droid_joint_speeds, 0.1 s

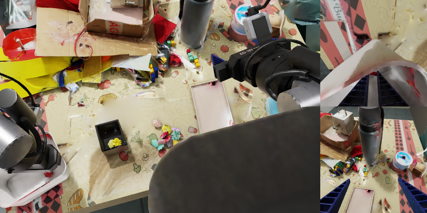R joints -10 -8 -6 -139 -14 87 -93, 435 -221 179, 80 12 -59, 15 -99 0, 103. L joints -55 73 -65 -110 75 73 51, 313 272 43, 0 0 -100, -24 -97 0, 18. Camera 101 46 836, 34 -10 -93, -27 -96 0

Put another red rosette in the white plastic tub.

[0.00, 0.00, 0.00, 0.00, 0.00, 0.00, 0.00, 0.00, 0.00, 0.00, 0.00, 0.00, 0.00, 0.00, 0.00, 0.70]
